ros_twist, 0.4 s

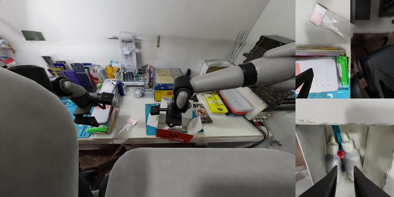R 330 -56 89, 0 0 -100, 98 -20 0, 23. L 313 272 183, -1 -24 -97, -100 0 1, 89. Base. Camera 65 62 549, 70 0 -72, 1 -100 0

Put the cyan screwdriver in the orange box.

right_twist: {linear: {x: 0.093, y: 0.045, z: 0.224}, angular: {x: 0.21, y: -0.17, z: -0.12}}
right_gripper: {position: 0.024}
left_twist: {linear: {x: 0.000, y: 0.000, z: 0.000}, angular: {x: 0.00, y: 0.00, z: 0.00}}
left_gripper: {position: 0.089}
cmd_vel: {linear: {x: 0.000, y: 0.000}, angular: {z: 0.000}}
